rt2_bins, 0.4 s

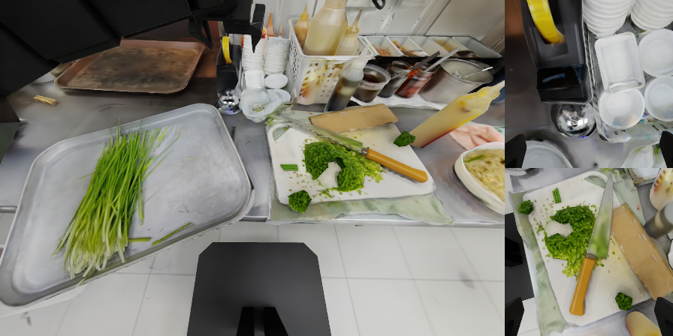R 419 -308 257, 17 55 -82, 96 -29 0, 99. L 652 76 164, 43 -5 -90, -14 -99 -1, 99. Base. Camera 218 27 340, 50 0 -86, 0 -100 0

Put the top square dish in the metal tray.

0 128 128 128 128 128 128 2 128 128 128 127 128 129 69 129 128 128
